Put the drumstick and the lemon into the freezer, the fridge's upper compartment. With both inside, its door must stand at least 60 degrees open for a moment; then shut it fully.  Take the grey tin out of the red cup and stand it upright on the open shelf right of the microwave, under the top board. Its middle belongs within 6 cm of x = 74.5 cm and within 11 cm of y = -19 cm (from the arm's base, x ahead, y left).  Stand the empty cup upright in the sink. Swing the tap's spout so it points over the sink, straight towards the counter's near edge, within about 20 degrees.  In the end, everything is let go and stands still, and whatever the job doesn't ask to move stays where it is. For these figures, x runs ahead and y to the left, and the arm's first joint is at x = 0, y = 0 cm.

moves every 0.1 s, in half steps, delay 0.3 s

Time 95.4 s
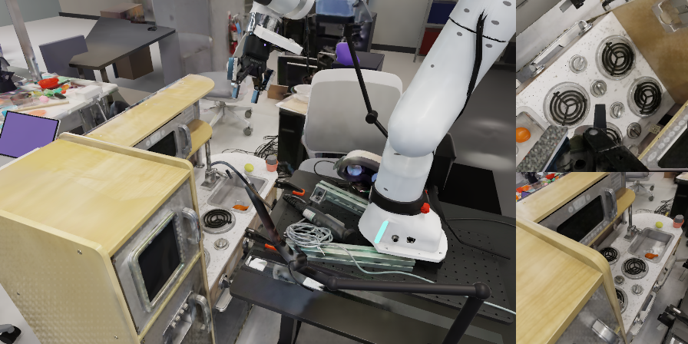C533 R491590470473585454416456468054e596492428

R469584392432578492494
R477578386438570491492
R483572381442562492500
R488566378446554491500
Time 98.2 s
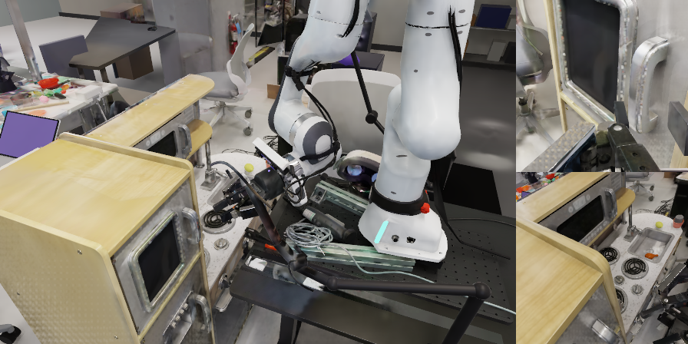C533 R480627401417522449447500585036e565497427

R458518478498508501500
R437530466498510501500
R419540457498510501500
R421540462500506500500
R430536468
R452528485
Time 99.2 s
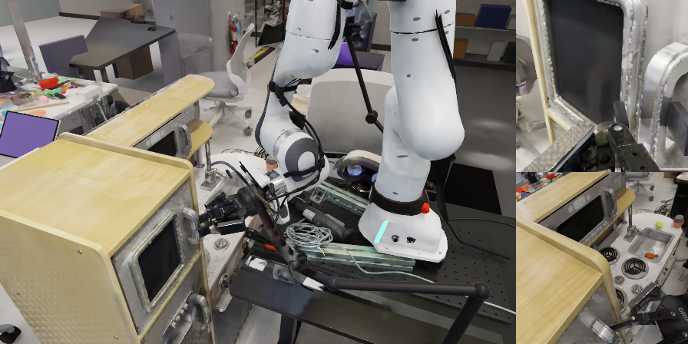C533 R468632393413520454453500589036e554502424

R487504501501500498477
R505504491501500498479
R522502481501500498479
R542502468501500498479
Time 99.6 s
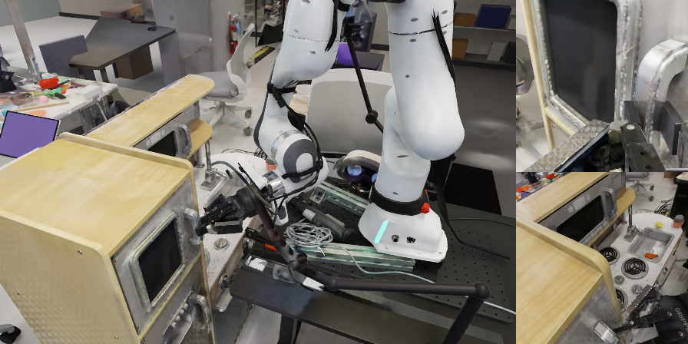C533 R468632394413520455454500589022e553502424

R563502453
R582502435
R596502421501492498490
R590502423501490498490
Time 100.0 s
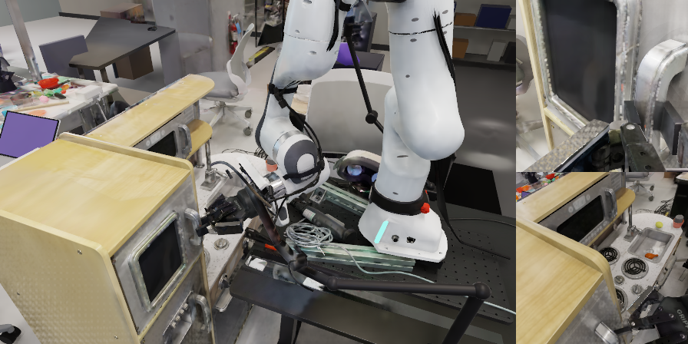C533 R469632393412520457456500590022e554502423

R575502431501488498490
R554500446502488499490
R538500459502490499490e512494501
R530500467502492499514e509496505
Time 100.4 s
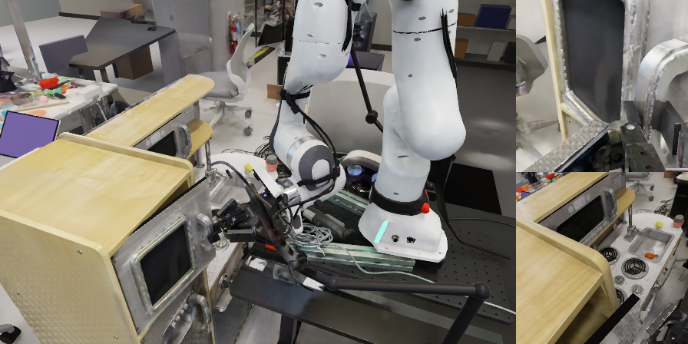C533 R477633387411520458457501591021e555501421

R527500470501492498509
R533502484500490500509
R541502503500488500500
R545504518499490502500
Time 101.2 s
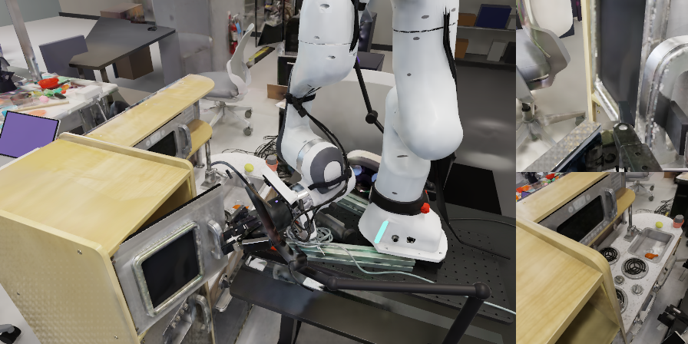C533 R484633382415521452451500587030e556501422

R517494507
R515494506
R515494506
R512496508
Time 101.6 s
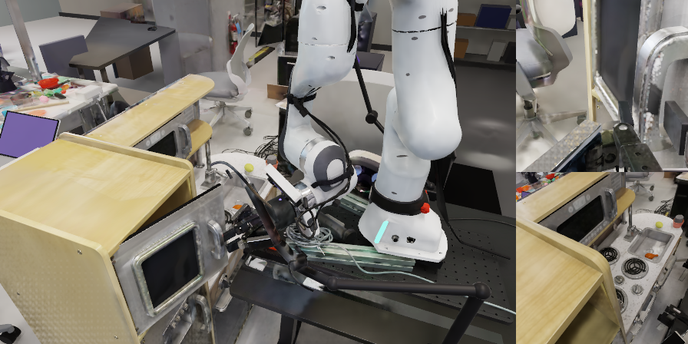C533 R486634384415520452450500587030e555501423

R508496508
R505498505
hold
hold
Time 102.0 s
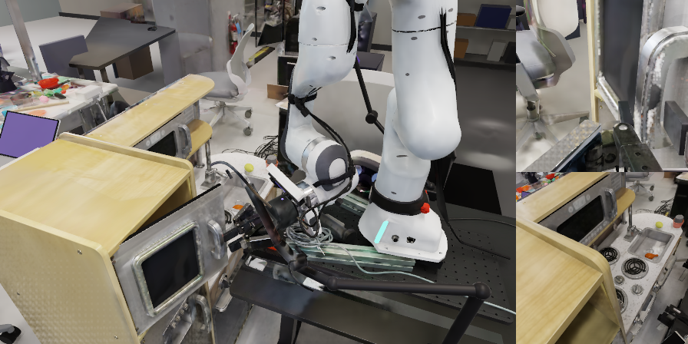C533 R487633384415519451450500586030e555501423

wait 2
R505498505501494498500
R511498511499488498500
R520500526499480498491
R525502538499472496491
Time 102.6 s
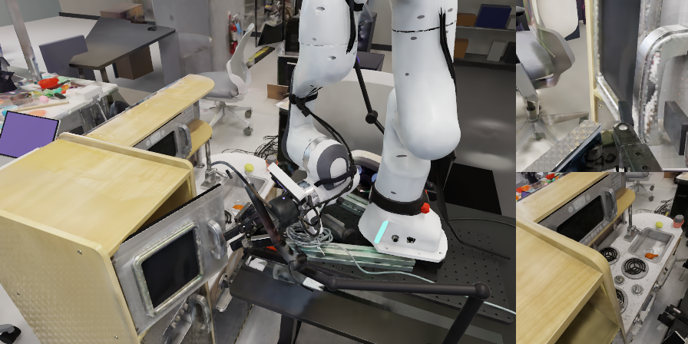C533 R488633384416519450449500586030e555501425

R530504548498468493486
R529504552498464491493
R502508561497464489481
R477512570497466487487
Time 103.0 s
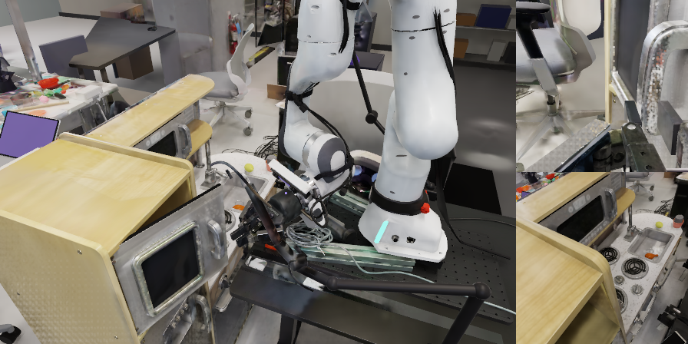C533 R493633388424518438437500578019e556501429

R432518583497472487489
R400526593496478484500
R389534548495482482500
R391542503493484479500
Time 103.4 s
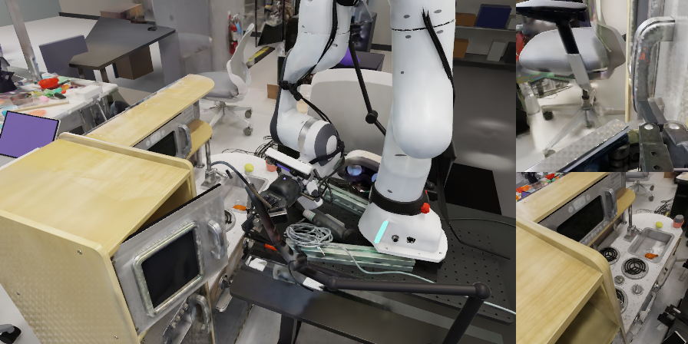C533 R494631397436518425424503565001e556502436

R416544465495488480500
R438540446497488482500
R461534452498492485500
R474526468501498488500
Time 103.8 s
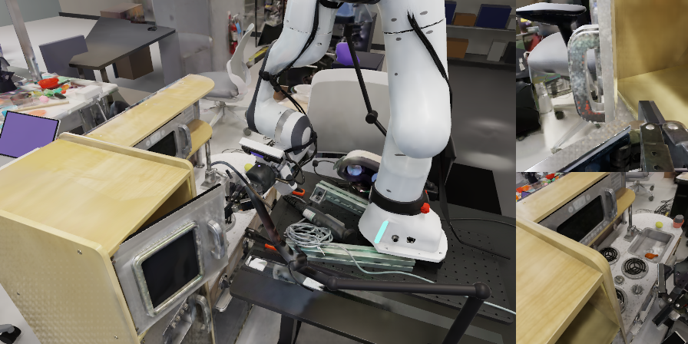C533 R481632404442518420420509560001e551505439

R498524468501496488500
R521522460500494485500
R548524439499488481500
R572524420500484477500
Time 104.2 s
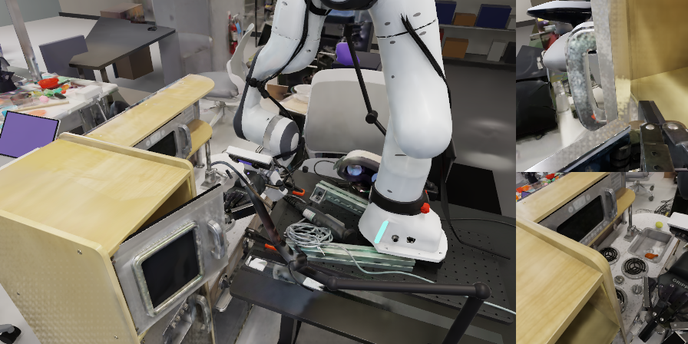C533 R479634398447518417417512555001e547507438

R581526402499484475500
R583526392498486470500
R557528383496494468500
R528532377495500465500
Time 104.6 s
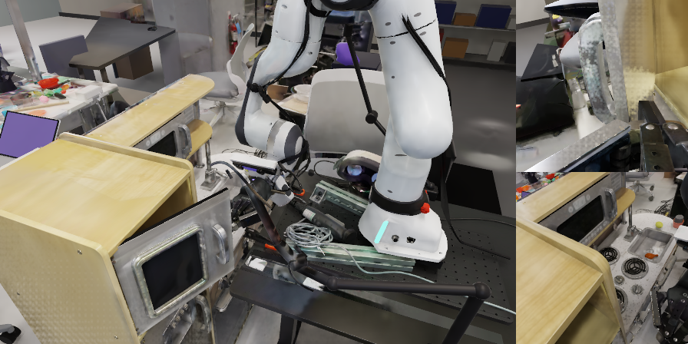C533 R488637389453519414415518550001e546508436

R484536377492506462500
R452544379490510462500
R431550388489512464500
R421554393489512466500
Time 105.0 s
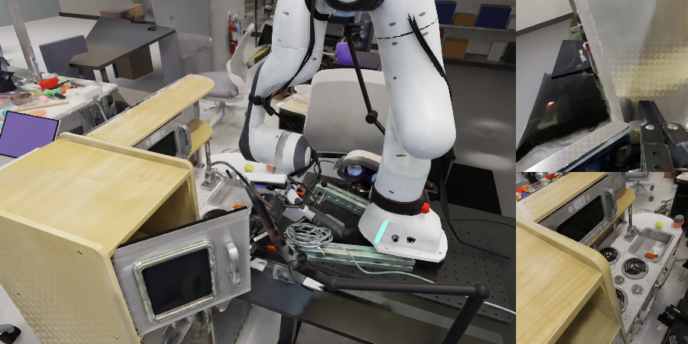C533 R495639373459520411417532546001e544508431

R431552413491510471500
R441548428494508476500e449546482
R459540452497506481500e463534490
R471530469500506485500
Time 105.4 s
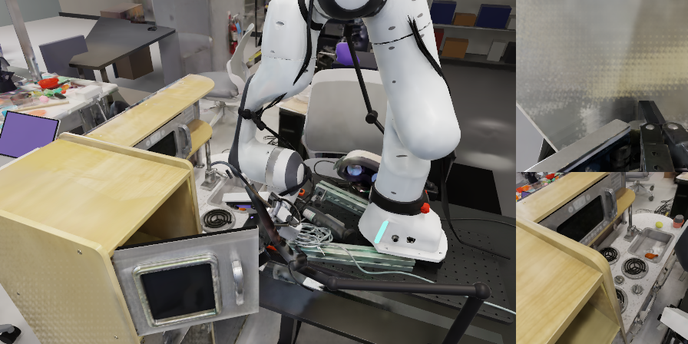C533 R487643358457520412424546547001e540512425

R478522483499506489500
R482518489501506490500
R482516489500504492500
R482514489500504492500
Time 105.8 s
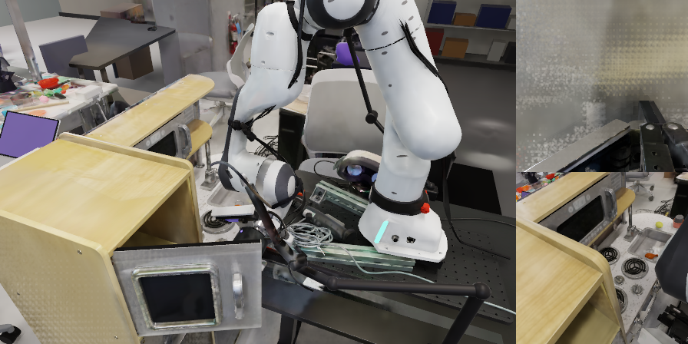C533 R484646354458521412427550547001e536515424

R486512490502504494500
R492510492
R497506495
hold
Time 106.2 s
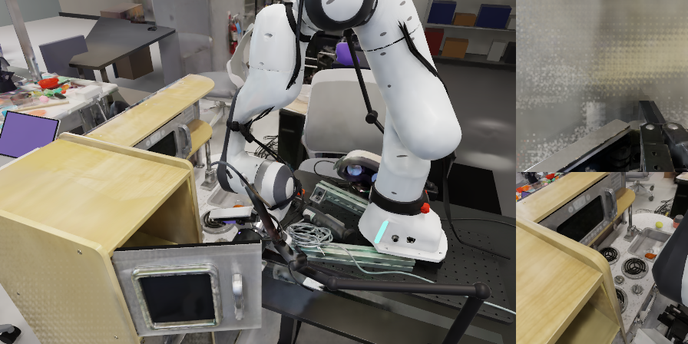C533 R482647353457522412429551548001e535516424

hold
hold
hold
hold
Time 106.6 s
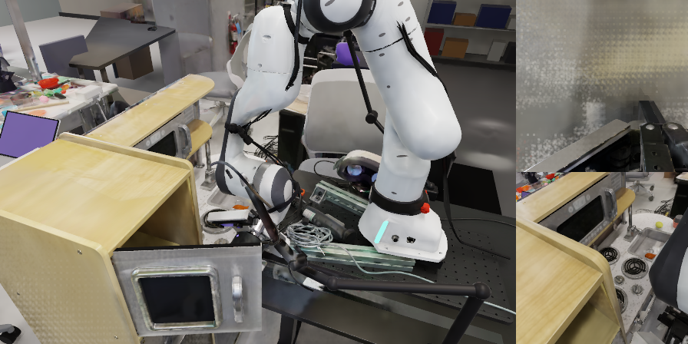C533 R482648352456523413430552549001e534516424

R505494528504500501500
R509490556507498504500
R516480608512498508500
R526470648517498513500
R536460678522496517500
R544452686524496519500
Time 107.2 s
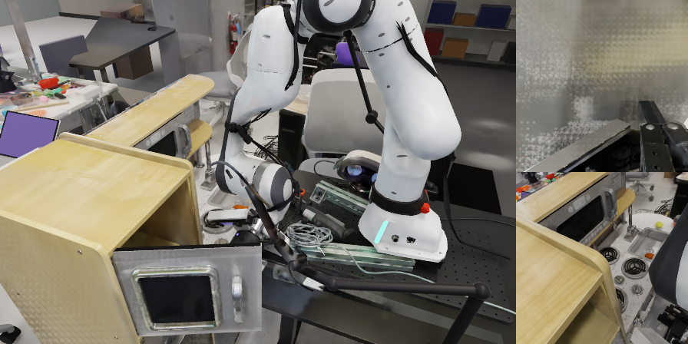C533 R481649357456525413430551550001e536515426

R547454685529488524500
R548460679534480528500
R544476674540466536500
R540490671547454542500
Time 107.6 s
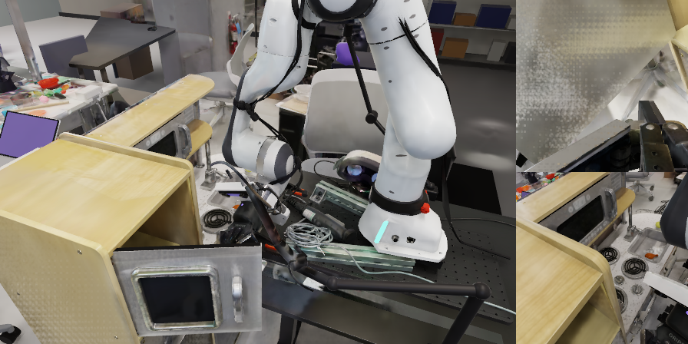C533 R483647385455532416426540555001e542511434

R530508670553440550500
R522522670557432555500
R514536668557424555514
R512546667557420555506
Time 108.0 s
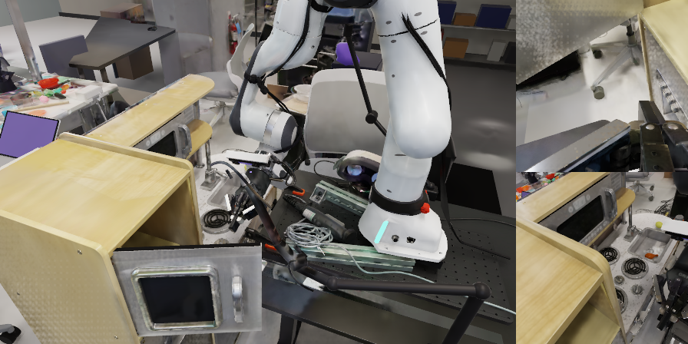C533 R488646414464543418412513546001e549507440

R510560667556416553510
R508570666554414552500
R506578668552412552515
R506582668551410549509
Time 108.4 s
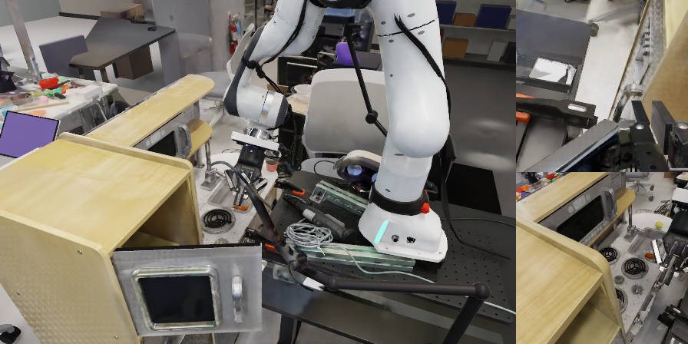C533 R489650440478562424403477510007e549508445

R503586669549406547519
R501588668549404547512
R498590667550404545523
R498590667548404544514
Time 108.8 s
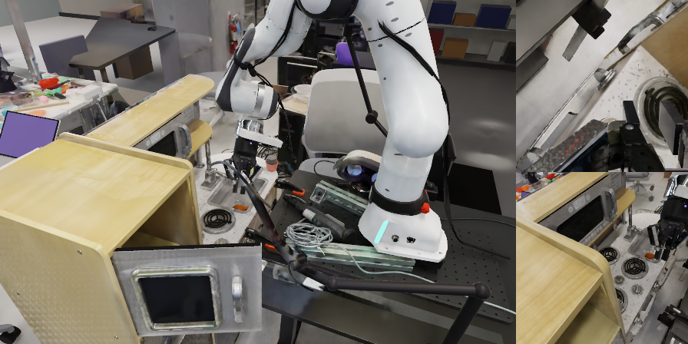C533 R488660466489578439418458461024e544514450

R499598662547406540522e469574562
R498604659544408537515
R497618646539416531515
R498630636534424526509
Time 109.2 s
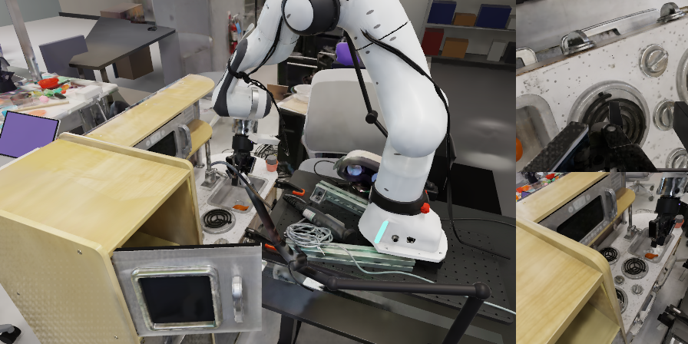C533 R486672492492591459455460420047e538523457

R500632614528436520500
R499630595523444515500
R500606568516456511500
R498582551512466508500
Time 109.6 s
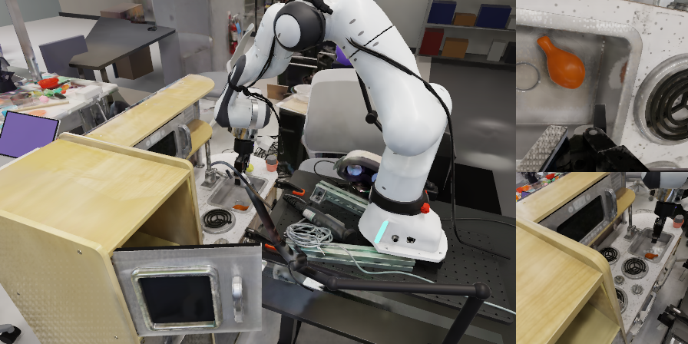C533 R485687513489596475492474404061e535535466

R498550531507476504500
R500528516504482501500
R502512509502486501500
R505506504500486500500
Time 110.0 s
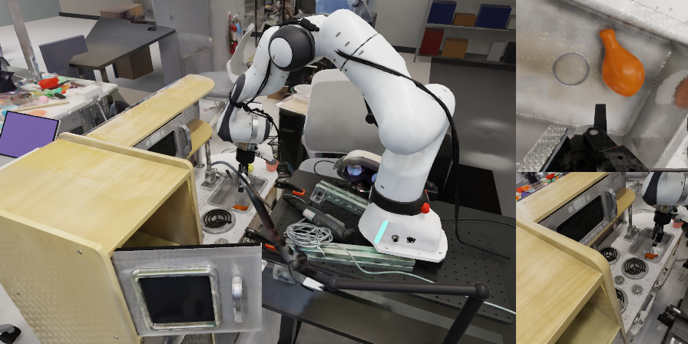C533 R485701521487597481506481402061e533546472

R508506502500488500500
R510508501501488498500
R511508499501490498500
R507506498498494499500
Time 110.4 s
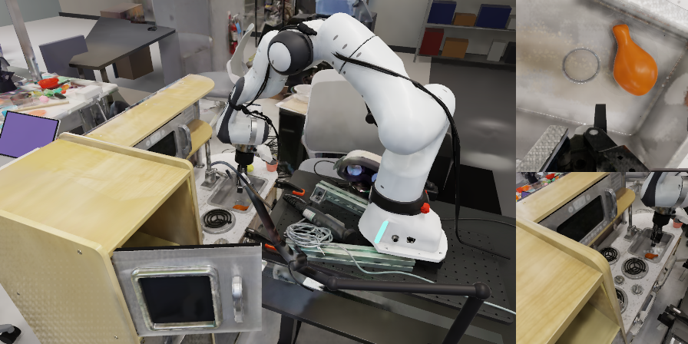C533 R484701522487597481509482402061e533549473

R504504499
hold
hold
R499498498
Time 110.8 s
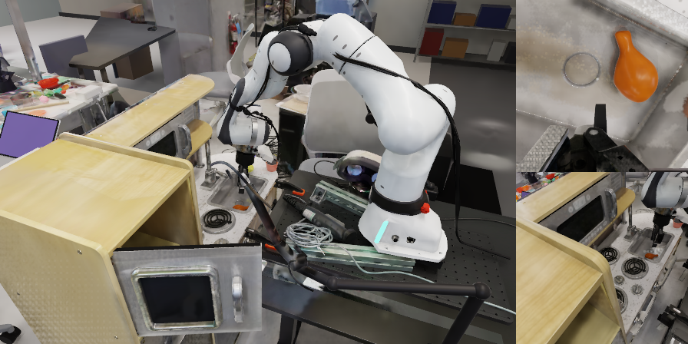C533 R485703522488598481512483402061e533549474

R499498496
R499498496
R501498496
hold
hold
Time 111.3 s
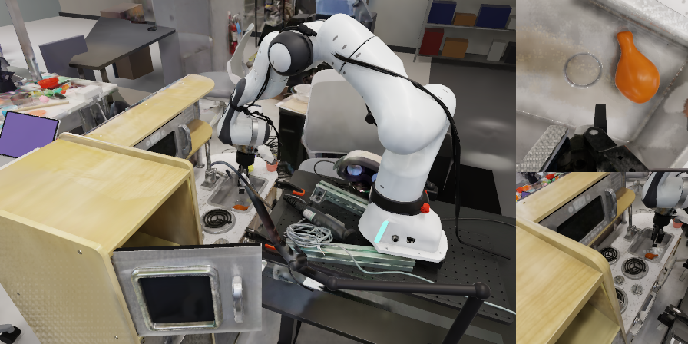C533 R485703522488597481513482402061e533549474

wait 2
R495522495501496498500
R491544489500490500500
R484580481502484501500
R480608476502478501500
R482612483502480499500
